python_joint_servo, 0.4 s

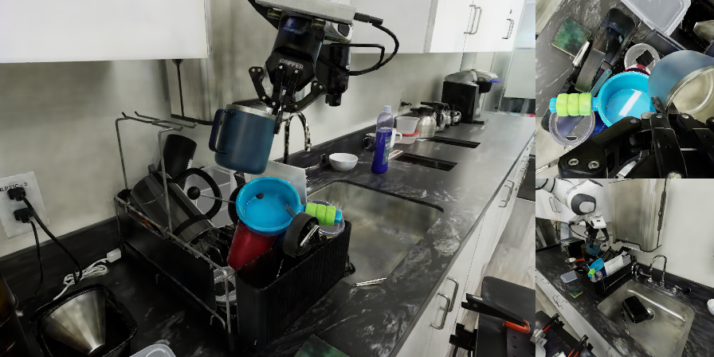R joints 0 -6 1 -119 25 116 55, 541 93 351, 7 37 -92, 91 36 21, 5. Camera 254 534 465, 53 -77 -37, -83 -56 -1
arm.servo_j([0.007, -0.097, 0.012, -2.083, 0.429, 2.030, 0.964])
arm.gripper.move(0.005)

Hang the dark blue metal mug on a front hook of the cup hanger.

arm.servo_j([0.009, -0.061, 0.013, -2.031, 0.426, 2.021, 1.017])
arm.gripper.move(0.000)
